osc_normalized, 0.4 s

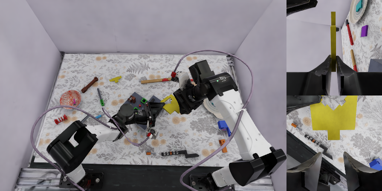R 288 -159 229, 17 34 -92, 66 -74 -15, 41. L 319 -69 173, 21 -98 -5, -21 1 -98, 8. Camera -5 10 909, 46 2 -89, 2 -100 0

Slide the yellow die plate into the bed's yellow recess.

[0.000, 0.000, 0.000, 0.000, 0.000, 0.000, 0.13, -0.002, 0.003, 0.003, 0.000, 0.000, 0.000, 1.00]
